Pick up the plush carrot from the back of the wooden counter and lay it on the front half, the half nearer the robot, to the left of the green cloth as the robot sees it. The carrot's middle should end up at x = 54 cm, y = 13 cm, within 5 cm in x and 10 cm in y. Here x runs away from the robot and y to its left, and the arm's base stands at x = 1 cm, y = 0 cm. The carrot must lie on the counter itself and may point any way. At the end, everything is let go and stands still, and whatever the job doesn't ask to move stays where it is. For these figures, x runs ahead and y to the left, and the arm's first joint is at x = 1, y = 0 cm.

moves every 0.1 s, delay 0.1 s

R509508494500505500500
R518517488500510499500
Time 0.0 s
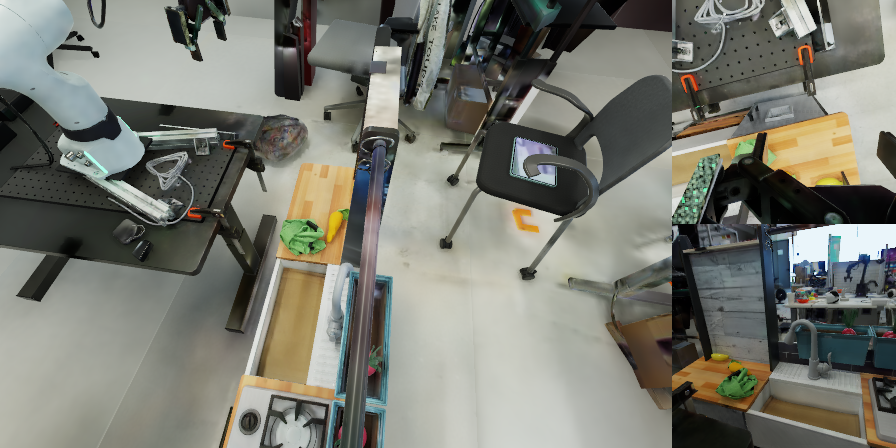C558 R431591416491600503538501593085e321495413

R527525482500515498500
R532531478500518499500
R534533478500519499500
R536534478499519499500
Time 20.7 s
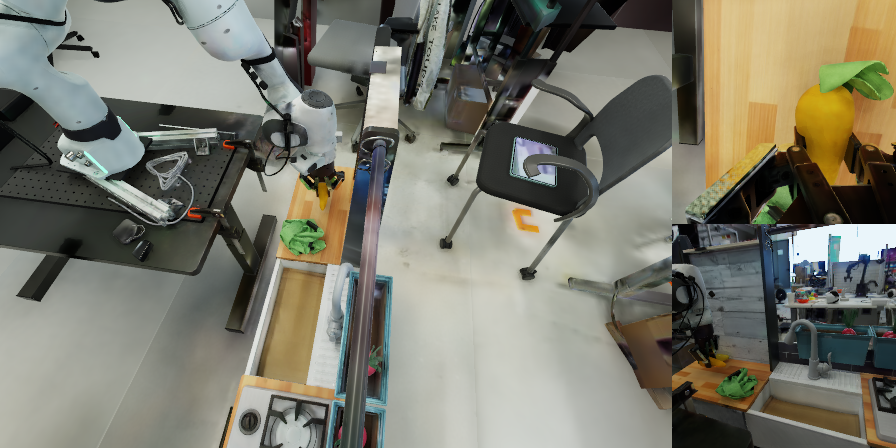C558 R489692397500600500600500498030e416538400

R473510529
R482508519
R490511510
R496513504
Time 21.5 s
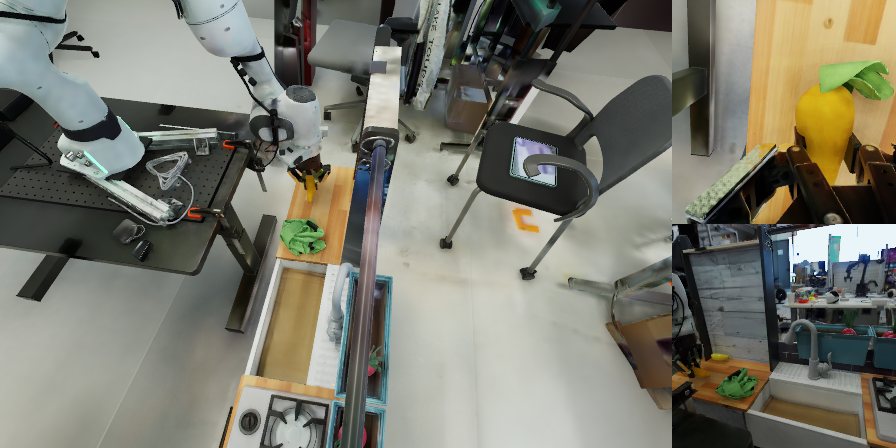C558 R479697407500600500600500499030e416537406

R504519503
R506518503
R507518503
R508516502
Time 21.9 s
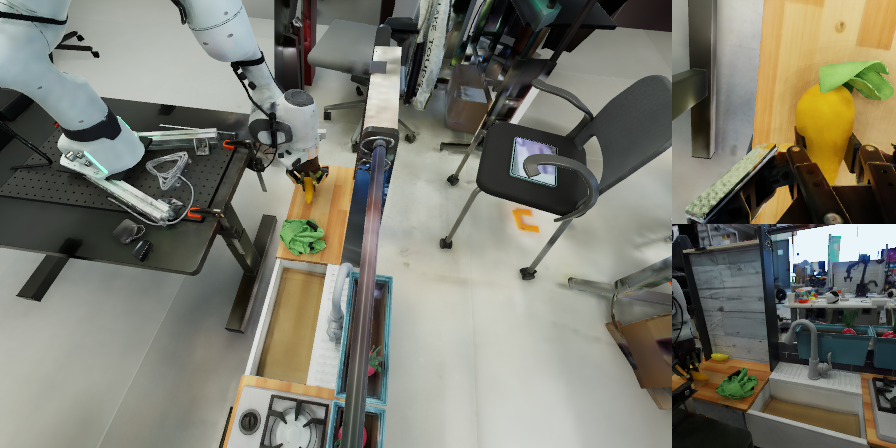C558 R477700408499600500600501499030e417539406

R509514501
R510511500
R510510500
R510509500
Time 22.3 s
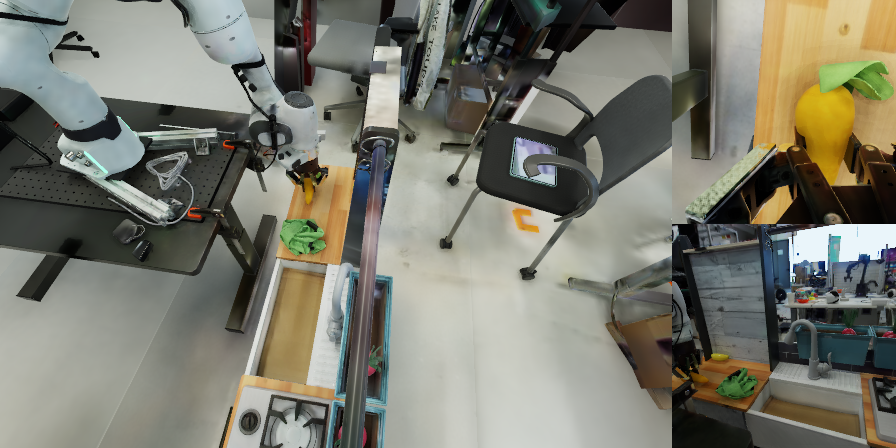C558 R477702409499600500600501499030e418541407

R509509500
R508509500
R505507500
R503504500
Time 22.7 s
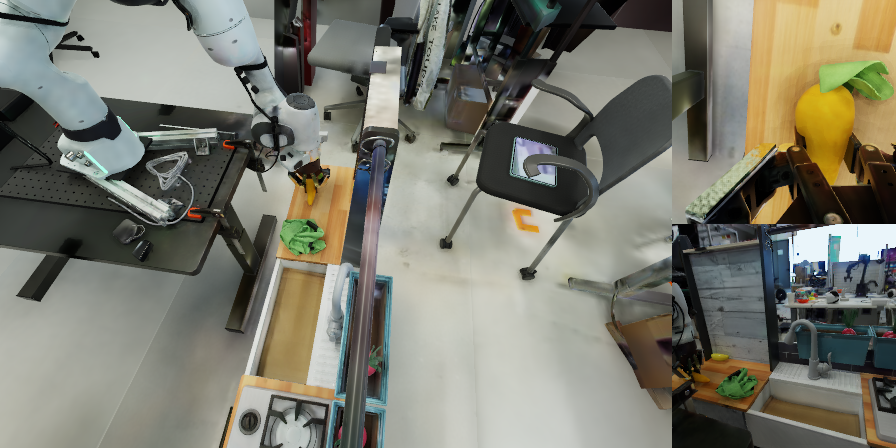C558 R479703409500600500600500498030e418542407

hold
hold
R499498500
R499498500
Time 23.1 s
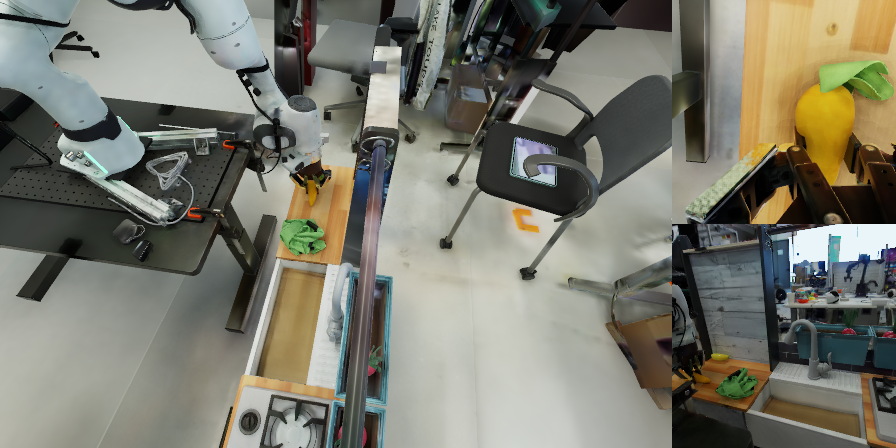C558 R480704409501600500600499498030e419544407

R498498500
R498498500
R498498500
R498498500
R498498500
R498498500
R498498500500500501522
R498498500500500501522
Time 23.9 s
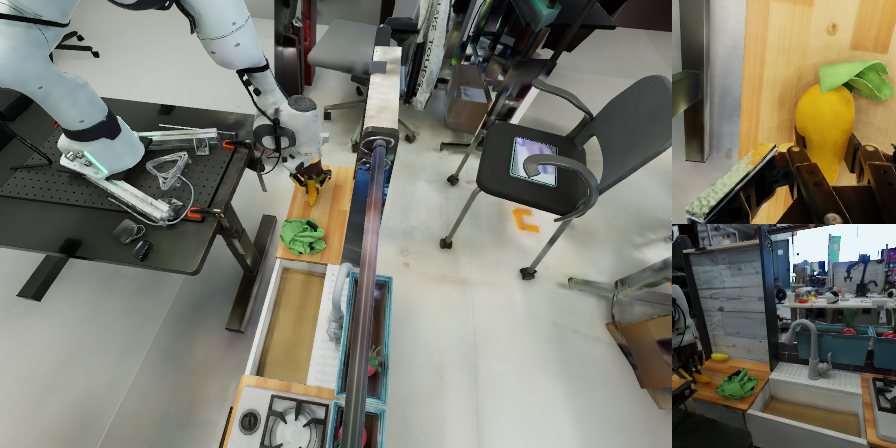C558 R480704409501600500600499498030e419544407

R498498500500500501522
R498498500500500501514
R498498500500500501505
R498498500
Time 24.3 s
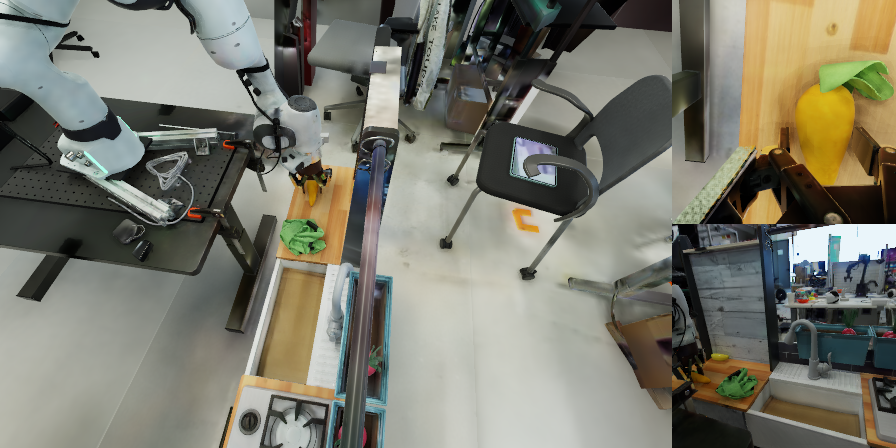C558 R480704409501600500600499498052e419544407

R498499500
R498499500
R498499500
hold
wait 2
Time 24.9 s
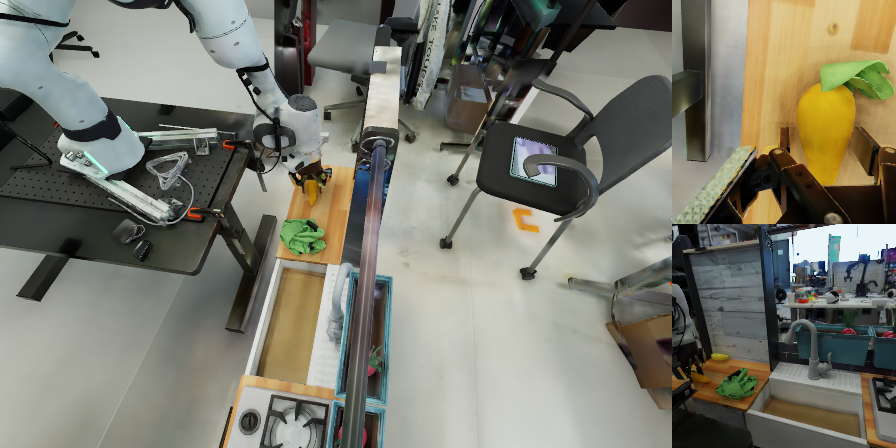C558 R480704409500600500600500498052e419543407

R500494500500500500512
R500489500500500500512
R499475500500500500517
R498464500500500500508
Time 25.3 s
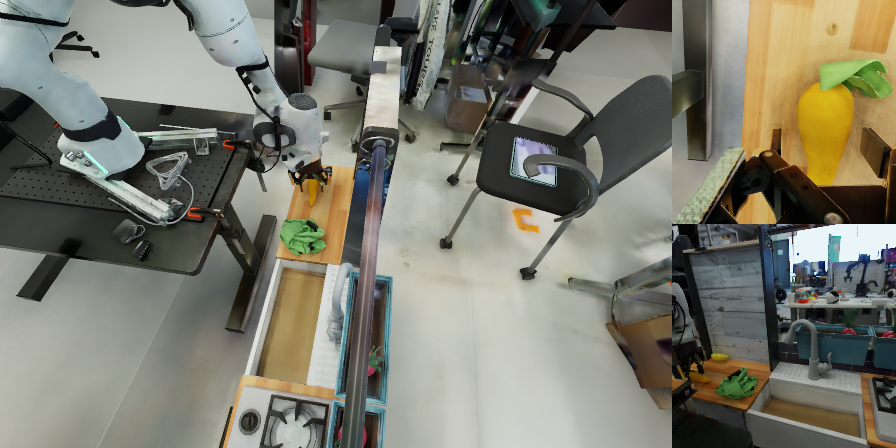C558 R480702409500600500600500498063e418542407

R494450501500500500514
R490439502500500500506
R481434503500500500513
R474433504500500500507
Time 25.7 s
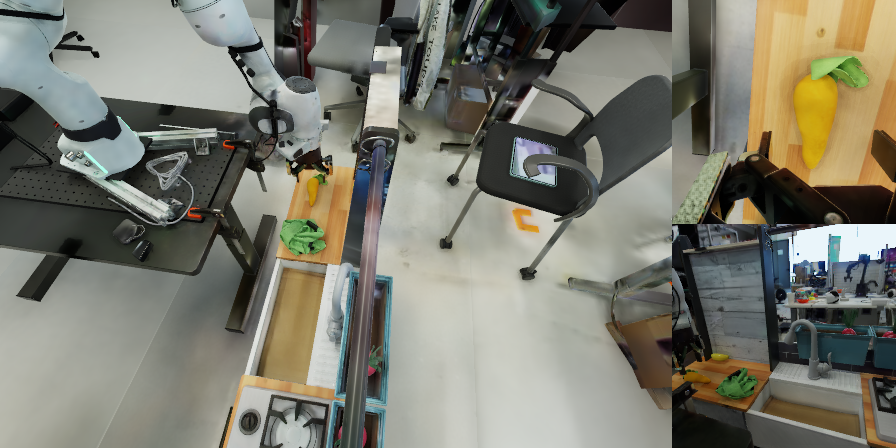C558 R480689409500600500600500498079e413532407

R477452502500500500506
R483472501
R490489499
R496499498
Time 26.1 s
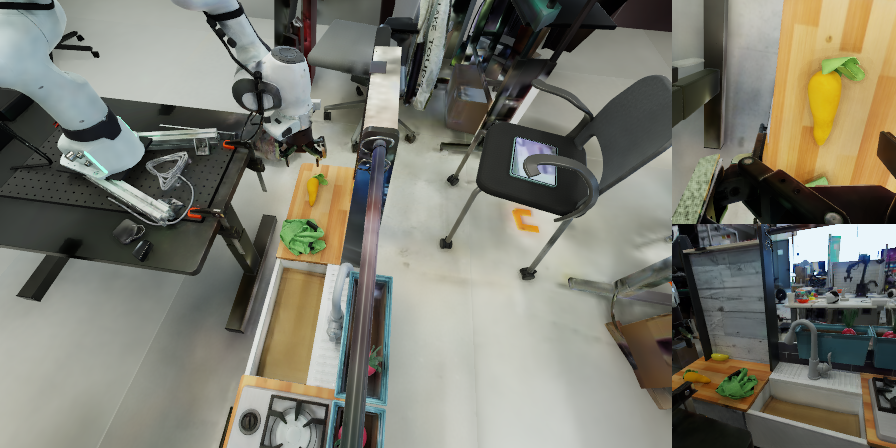C558 R474675410500600500600500499085e404519407

R500503498
R503503498
R504502499
R504502500
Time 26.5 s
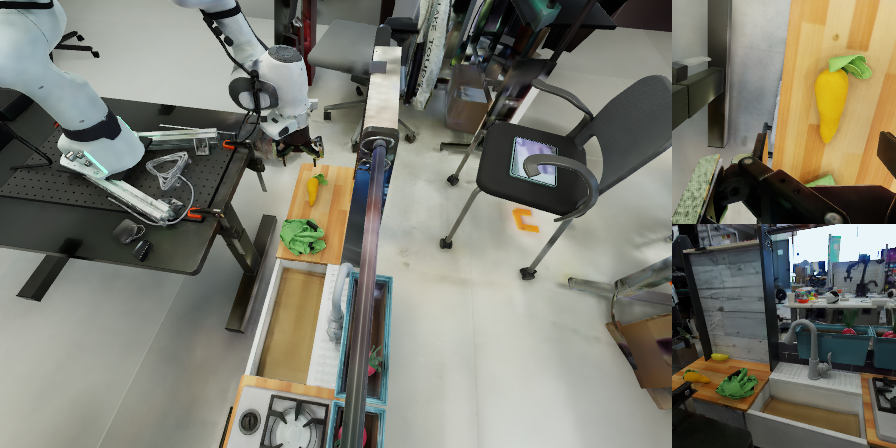C558 R472675410499600500600501498085e403518407

R504502500
R504502500
R504502500
R504502500
R504502500
R504502500
R503502500
R502502500
